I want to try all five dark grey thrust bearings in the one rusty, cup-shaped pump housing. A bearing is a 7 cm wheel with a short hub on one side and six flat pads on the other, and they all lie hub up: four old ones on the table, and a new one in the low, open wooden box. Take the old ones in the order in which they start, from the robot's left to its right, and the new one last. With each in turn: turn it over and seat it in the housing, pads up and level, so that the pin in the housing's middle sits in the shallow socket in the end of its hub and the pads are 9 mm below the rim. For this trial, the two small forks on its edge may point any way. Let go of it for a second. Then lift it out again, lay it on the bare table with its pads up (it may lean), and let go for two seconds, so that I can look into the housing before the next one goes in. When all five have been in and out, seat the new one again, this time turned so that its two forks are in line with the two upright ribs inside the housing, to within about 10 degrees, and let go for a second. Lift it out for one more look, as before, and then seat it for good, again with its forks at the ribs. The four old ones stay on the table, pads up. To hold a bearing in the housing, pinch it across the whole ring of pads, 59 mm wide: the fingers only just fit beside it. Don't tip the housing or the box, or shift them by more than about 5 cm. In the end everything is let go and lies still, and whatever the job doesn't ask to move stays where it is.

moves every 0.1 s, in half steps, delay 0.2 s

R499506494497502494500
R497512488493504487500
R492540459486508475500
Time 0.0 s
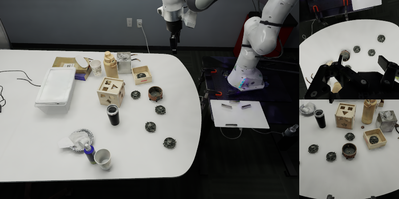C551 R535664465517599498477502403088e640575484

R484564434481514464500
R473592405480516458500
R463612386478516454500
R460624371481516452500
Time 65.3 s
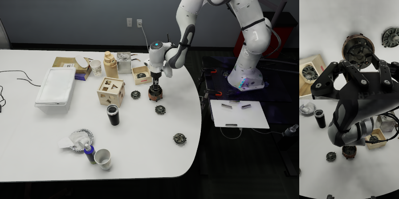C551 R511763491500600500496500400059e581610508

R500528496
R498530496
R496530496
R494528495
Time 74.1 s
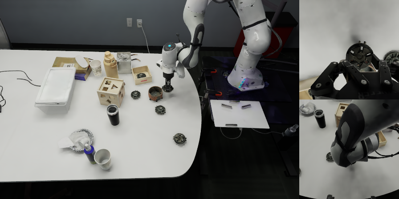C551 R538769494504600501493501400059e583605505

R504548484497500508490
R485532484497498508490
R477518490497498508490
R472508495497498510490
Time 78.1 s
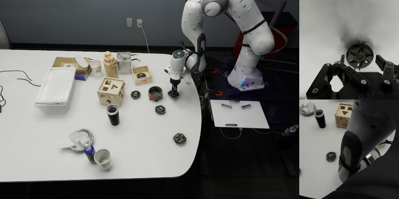C551 R543779492499600500493500400088e576612495

R476428441547432497500
R467434426559418496500
R462450420565412490500
R455464423568410487500
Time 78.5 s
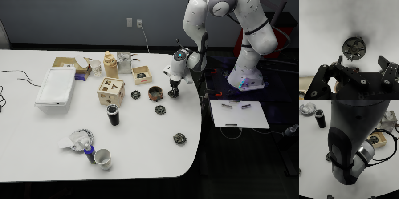C551 R540770484497599516523516404088e581606483

R447480430568412479500
R444490432569412469500
R443502430570414459500
R445514426573418451500
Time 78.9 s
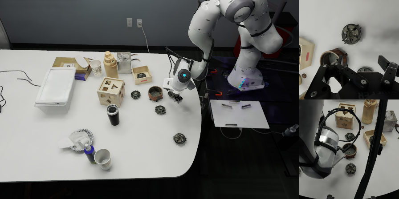C551 R535764472490588546563542434088e586604464

R447528422574426443500
R452540419575432437500
R455552425573442431500
R457562431573450429500
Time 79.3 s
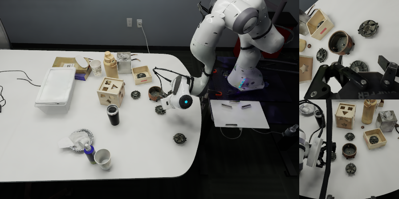C551 R528761461482568571590541484088e585613451

R463576450563464436500
R469588467554476443500
R483586488536488457500
R492580501521498470500
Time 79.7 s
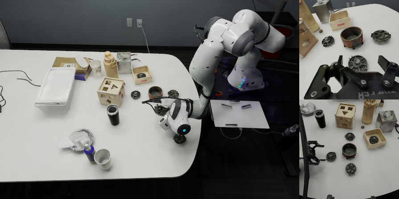C551 R521766452477546586597514518088e583631439

R499558506512504479500
R504536504506506484500
R506522503503506488500
R510518501501508488500
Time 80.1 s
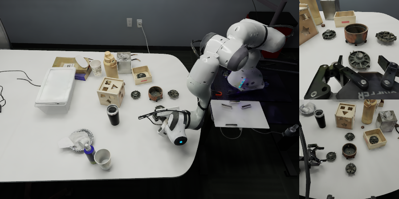C551 R519773453477541588597505523088e582644435

R514516503501508488500
R516518504501508488500
R514518503501506490500
R512516503501506494500
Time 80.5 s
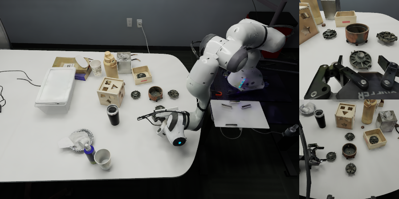C551 R518774452479540589597503522088e581646435

R508512501
R504506498
hold
hold
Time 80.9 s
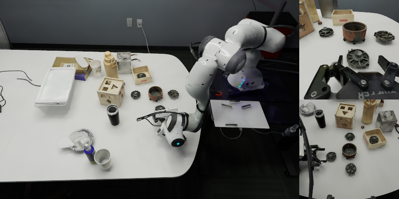C551 R520776453482540590598500520088e581648435

R500496498
R502496500
R502496500
R502496502
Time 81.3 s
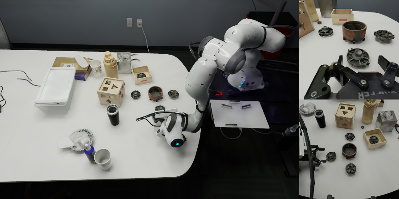C551 R520776453482540590598500520088e580648436

R502496502
hold
hold
hold
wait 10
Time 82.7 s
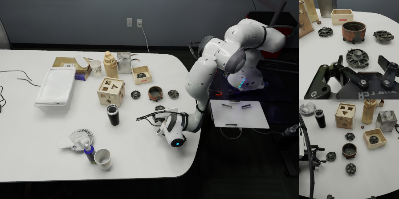C551 R520776453482540590598499520088e580648436

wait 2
R498508504
R495514510
R491530525
R486544541
R483552549
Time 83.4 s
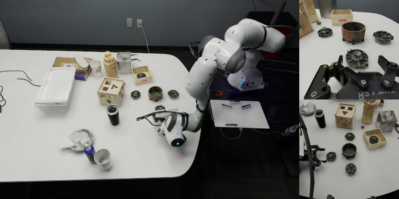C551 R520776454483540590598500519088e580648436

R481554550
R482544540
R483534528
R484524515
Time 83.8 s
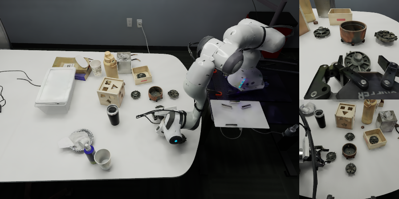C551 R519780461484540590598499518088e579650437

R485520505
R488518499
R488518499
R488518499
